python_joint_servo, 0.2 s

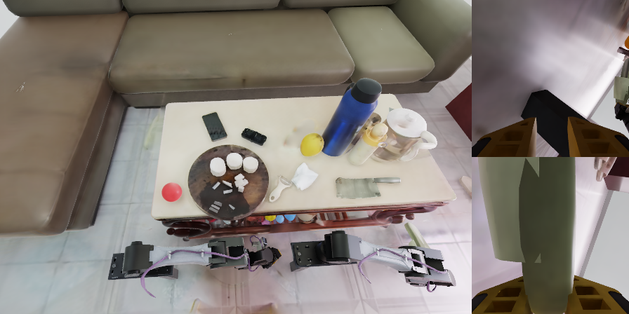R joints -101 197 126 38 -21 -111, -56 -907 155, 20 -83 -52, 25 -46 85, 16. L joints -86 206 122 47 -3 -114, 47 -218 71, 12 -78 -61, 43 -51 74, 19. Camera -107 -3 1290, 53 -3 -85, -6 -100 0
right.servo_j([-1.761, 3.439, 2.191, 0.665, -0.365, -1.937])
right.gripper.move(0.016)
left.servo_j([-1.502, 3.596, 2.122, 0.820, -0.059, -1.983])
left.gripper.move(0.019)

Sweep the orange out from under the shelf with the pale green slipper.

right.servo_j([-1.756, 3.416, 2.184, 0.703, -0.498, -1.958])
right.gripper.move(0.001)
left.gripper.move(0.018)
